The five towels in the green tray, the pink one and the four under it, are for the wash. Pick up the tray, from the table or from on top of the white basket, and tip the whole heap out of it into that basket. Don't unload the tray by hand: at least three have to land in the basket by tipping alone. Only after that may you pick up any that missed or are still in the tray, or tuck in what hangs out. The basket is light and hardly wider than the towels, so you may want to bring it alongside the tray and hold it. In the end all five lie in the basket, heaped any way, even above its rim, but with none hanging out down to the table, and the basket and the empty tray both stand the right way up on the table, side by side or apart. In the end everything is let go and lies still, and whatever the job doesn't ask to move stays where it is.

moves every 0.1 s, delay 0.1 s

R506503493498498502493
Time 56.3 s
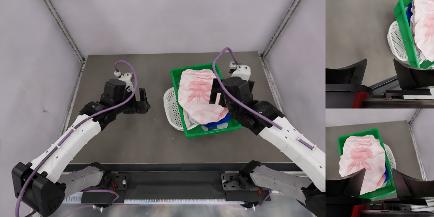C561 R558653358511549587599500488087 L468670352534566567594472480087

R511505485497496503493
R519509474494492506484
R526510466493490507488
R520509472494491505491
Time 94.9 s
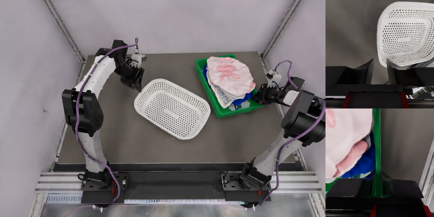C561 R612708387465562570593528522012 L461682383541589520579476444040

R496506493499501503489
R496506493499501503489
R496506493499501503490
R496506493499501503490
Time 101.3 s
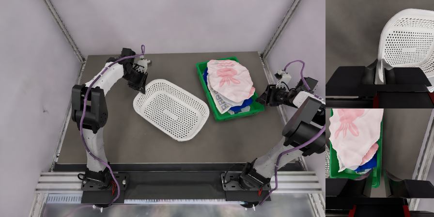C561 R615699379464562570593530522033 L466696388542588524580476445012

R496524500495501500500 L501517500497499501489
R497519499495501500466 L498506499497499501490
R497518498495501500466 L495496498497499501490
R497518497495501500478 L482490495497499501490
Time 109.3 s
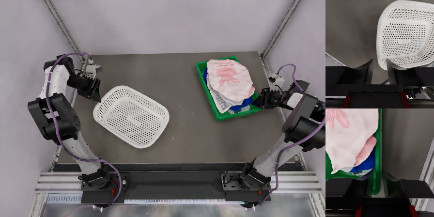C561 R613707379464565567593530520027 L412686371540588524583476449040

R501498501
R501498501
R500499502 L505498500
R500500504 L509495500
R500501504 L514492500
R500502505 L519489500
R500502505501501500473 L526487500
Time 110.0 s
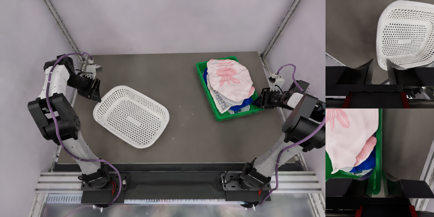C561 R613707379464565567593530520027 L412686371540588523583476449040

R500502505501501500473 L530484500500500500500
R502502504501501499482 L533484501501500500500
R499503502500501501488 L534484501501500500500
R498503502500500501488 L535485502502501501500
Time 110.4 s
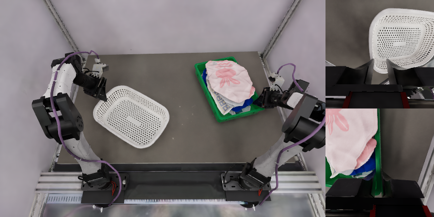C561 R613706379465565567593529520012 L422685372542588521581473448040

R498503502500499501488 L535487503
R496503501500498501490 L534489503502500501496
R493503500500496501490 L533490503501500502500
R491502499500494501490 L532491503
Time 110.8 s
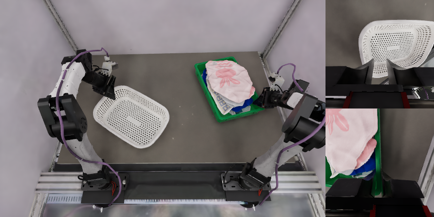C561 R613706379465565567593529521012 L433684373544588519579472445037

R488502497500492501490 L532491503501500502500
R485502496499489502490 L531492505502500503500
R482502495499488502490 L530492506502500503500
R480502494499488503490 L529492508503500503500
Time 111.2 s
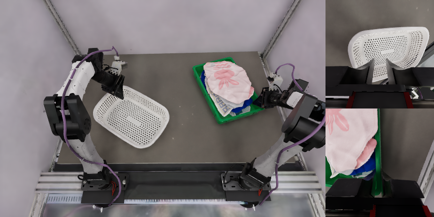C561 R612706379463566566593527525012 L442683373545588516577471443037

R479502494499487504490 L528493509503499503500
R480502495499488504490 L520494509503499503500
R481502495499488504490 L516496509502498503500
R481502495500489504490 L513497509502498503500
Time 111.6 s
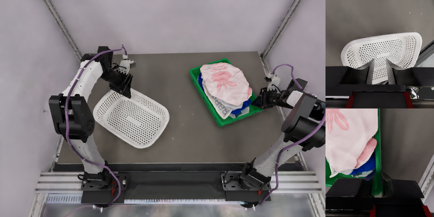C561 R610706378459566563591526531012 L450682374546587516576471441037

R482502495500489504490 L513498509502498503500
R482501496500490504490 L512500507501499504500
R483502496500490504490 L511500507501499504500
R483502497500491504490 L509500508501499504500
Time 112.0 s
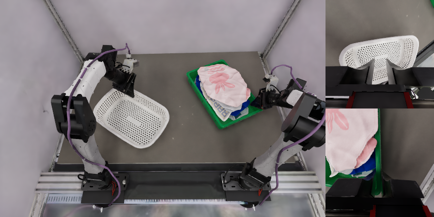C561 R608706377456566561590526536012 L454681375546587516575471441037

R483502497500491504490 L509500507501499503500
R483502497500491504490 L509500506501499503500
R484502497500492504490 L507500505501499503500
R486502498500493504490 L505500506502499503500
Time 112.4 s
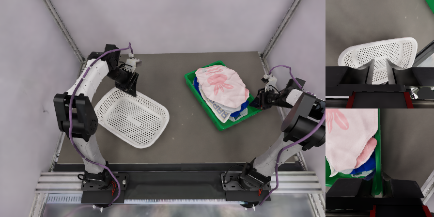C561 R607706377454566559588526539012 L456682375546587515575471441037

R487502498500494504490 L503499506502498503500
R488502499500494504490 L502499506502498503500
R489502499500495504490 L501500506502498504500
R490502499500496504490 L501500506502499504500
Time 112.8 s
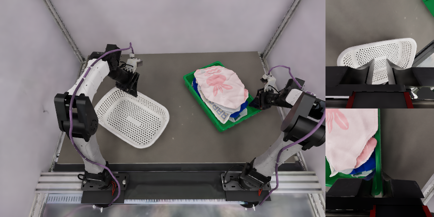C561 R605706377452566557587526542012 L457682375546588516576471441037

R491501499500497504490 L501500505502499503500
R492501499499498504490 L501500504
R493502499499499503490 L499500502
R494502498499500503490
